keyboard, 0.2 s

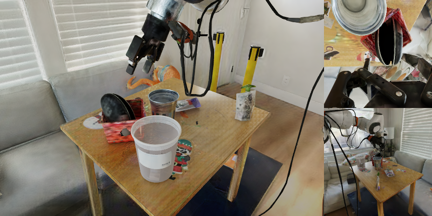R -73 234 585, -42 90 -11, -42 -30 -86, 88. Camera 435, 0 52 85, 100 0 0

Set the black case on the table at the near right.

> a12 f6 w7 k1 j1
